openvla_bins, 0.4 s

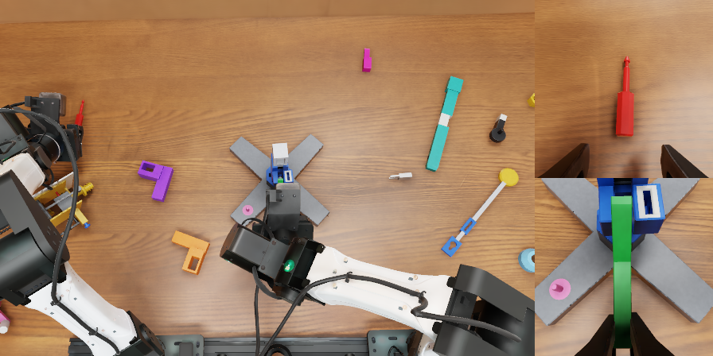R 26 76 848, -2 -35 94, 100 -3 1, 10. L -418 -99 956, 2 -41 91, 100 3 -1, 46. Camera 913, 0 -34 -94

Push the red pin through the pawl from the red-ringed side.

130 127 127 125 125 124 0 129 121 142 129 129 130 122
